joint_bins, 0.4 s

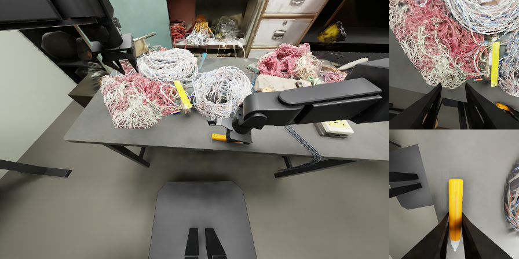R joints -76 40 104 -125 -70 -11 71, 401 -104 19, 2 12 -99, 98 -21 -1, 21. L joints 104 -44 -103 101 112 65 -66, 599 254 178, 17 3 -98, 18 -98 1, 45. Torso joints 140. Base. Camera 219 27 396, 51 1 -86, -1 -100 -1

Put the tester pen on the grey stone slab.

107 128 117 121 102 126 136 40 128 128 128 128 128 128 128 116 128 128 128 128
